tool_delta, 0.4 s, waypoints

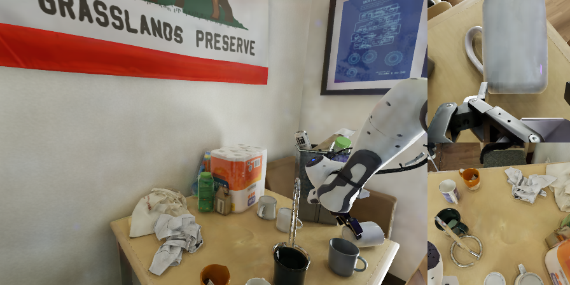R 549 503 729, 54 84 3, 9 -2 -100, 87. Camera 573, 0 21 98, 100 -2 0

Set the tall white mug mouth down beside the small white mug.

R499493539503501500501
